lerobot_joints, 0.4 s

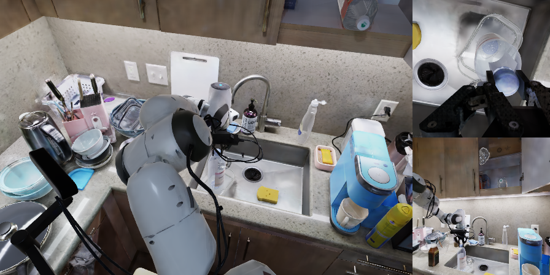R joints 54 52 -45 -93 44 126 -23, 648 198 116, -1 -1 -100, -29 96 0, 31. Camera -107 -10 977, 67 23 -70, 33 -95 0
{"j1.pos": 53.8, "j2.pos": 51.8, "j3.pos": -44.8, "j4.pos": -93.1, "j5.pos": 43.6, "j6.pos": 126.0, "j7.pos": -22.7, "grip.pos": 36}

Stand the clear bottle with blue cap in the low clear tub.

{"j1.pos": 51.3, "j2.pos": 55.5, "j3.pos": -42.9, "j4.pos": -89.4, "j5.pos": 45.0, "j6.pos": 126.6, "j7.pos": -22.8, "grip.pos": 0}
